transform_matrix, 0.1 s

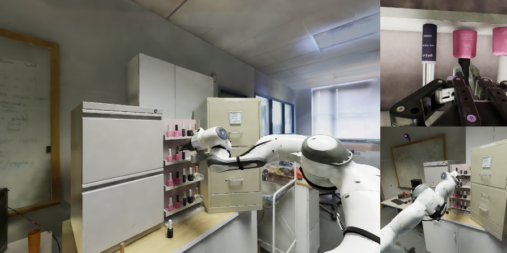R 823 -89 434, 95 6 -32, -7 100 0, 16. Camera 35 452 573, 77 -63 1, -63 -77 -1
matrix: -0.315 -0.069 0.947 0.823 -0.025 0.998 0.064 -0.089 -0.949 -0.003 -0.316 0.434; gripper: 0.016

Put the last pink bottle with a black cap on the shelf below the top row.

matrix: -0.310 -0.067 0.948 0.822 -0.020 0.998 0.064 -0.088 -0.950 0.001 -0.311 0.426; gripper: 0.003
